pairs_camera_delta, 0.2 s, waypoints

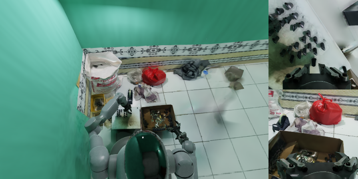R 348 315 1271, -27 -46 84, 94 -31 13, 97. L -39 253 1429, 33 60 73, 54 -75 38, 22. Camera 1534, 0 -44 -90

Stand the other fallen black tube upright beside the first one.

L: position x=-5 y=-2 z=+3 rotation rx=-1.7 ry=+1.8 rz=-1.4 grip=+1
